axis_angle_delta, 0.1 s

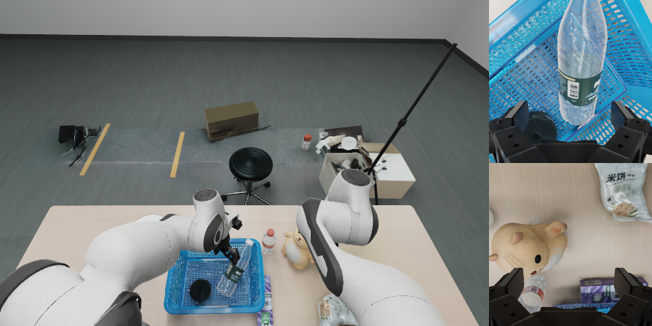R 349 -248 304, -1 0 -100, -100 -3 1, 85. L 318 81 163, -16 -17 -97, -52 -82 23, 78. Camera -74 1 1110, 68 4 -73, 8 -100 2

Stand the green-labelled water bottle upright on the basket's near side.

right position: 0.0 0.0 0.0; gripper: 8.5
left position: 0.8 -1.0 0.0; rotation: -0.94 -0.20 -0.26 1.8; gripper: 7.8
